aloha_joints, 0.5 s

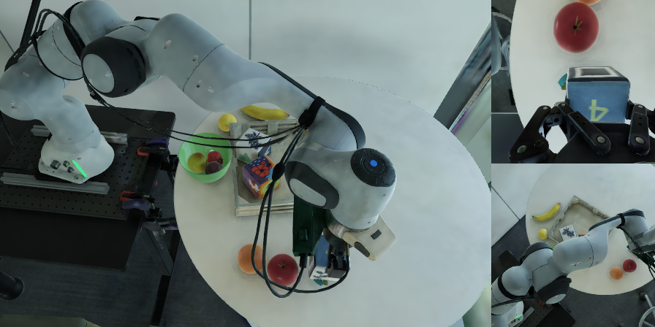R joints -9 52 -20 -65 17 115 -27, 713 -279 93, -2 -2 -100, 0 100 -2, 73. Camera 558 -606 872, -7 58 -81, 99 11 0
[-0.152, 0.910, -0.346, -1.139, 0.289, 2.014, -0.470, 0.83]

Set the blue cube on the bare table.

[-0.198, 1.048, -0.326, -0.980, 0.324, 1.996, -0.455, 0.37]
